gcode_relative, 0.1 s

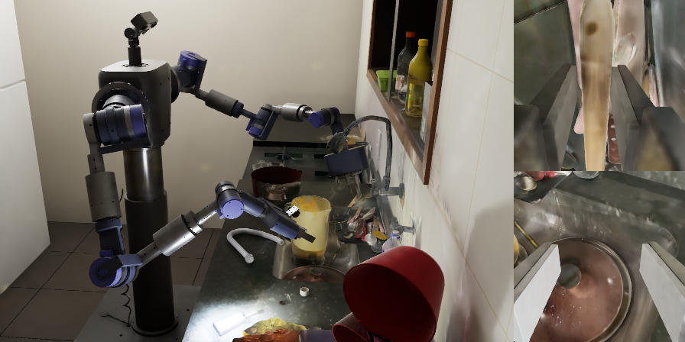R 558 -355 124, 73 37 -58, 46 -89 0, 46. L 737 86 85, 31 -24 -92, 87 -31 38, 18. Camera 557 -1774 842, -10 93 -34, 99 10 0

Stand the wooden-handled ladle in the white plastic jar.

T1 G91 G1 X0.0 Y0.0 Z0.0 A0.0 B0.0 C0.0 S45.4
T2 G91 G1 X8.4 Y-0.2 Z26.0 A1.3 B-2.9 C-1.6 S0.0
